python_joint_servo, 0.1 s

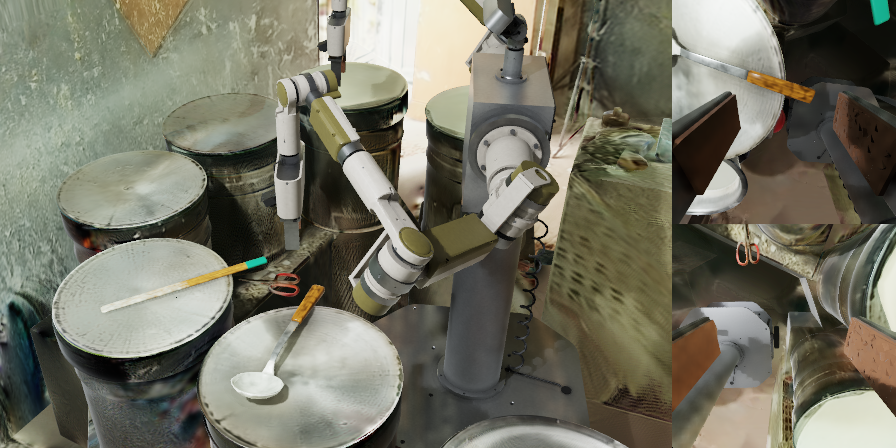R joints 28 39 -103 -68 -107 -124, 426 -376 1093, 1 -1 -100, -1 -100 1, 84. L joints -29 35 -105 -114 108 -61, 414 387 1091, -1 -1 -100, 12 -99 1, 61. Camera 163 1613 1967, 11 -82 -56, -99 -13 0
right.servo_j([0.494, 0.676, -1.799, -1.187, -1.864, -2.170])
right.gripper.move(0.084)
left.servo_j([-0.508, 0.617, -1.826, -1.987, 1.880, -1.068])
left.gripper.move(0.061)

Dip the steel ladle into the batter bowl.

left.servo_j([-0.470, 0.575, -1.824, -1.986, 1.867, -1.211])
